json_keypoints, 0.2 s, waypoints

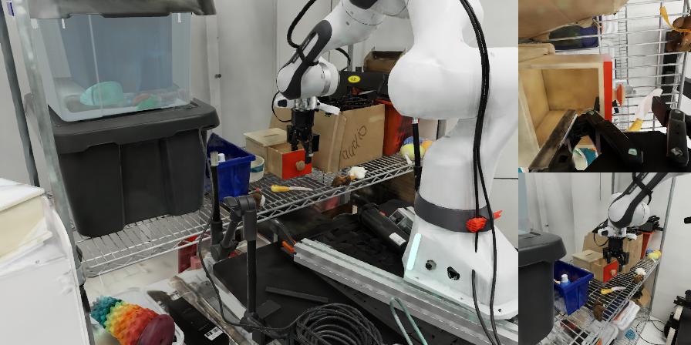R 668 -173 78, 0 1 -100, -100 2 0, 71. Camera -428 650 569, 80 -48 -37, -52 -85 -1
{"arm": {"points": [668.1, -174.2, 197.9, 713.5, -173.8, 77.8, 622.3, -171.7, 78.0]}}

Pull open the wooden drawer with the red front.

{"arm": {"points": [651.3, -174.6, 216.4, 696.1, -174.6, 96.1, 605.3, -174.0, 96.7]}}
